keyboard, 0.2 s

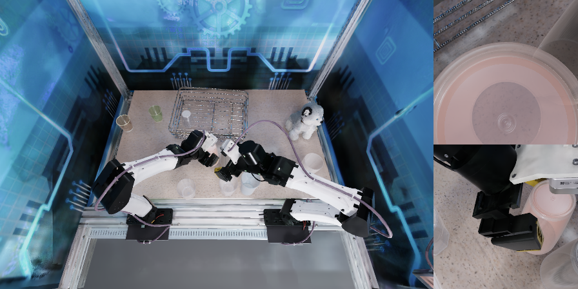R 26 727 346, -68 60 43, 53 0 85, 92. L -45 852 450, 43 77 46, 74 0 -68, 84. Camera 957, 0 87 50, 100 0 0

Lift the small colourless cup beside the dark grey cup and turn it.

R> a2 f1 s1 L> d2 r60 w7 i3 q4 l8 z9
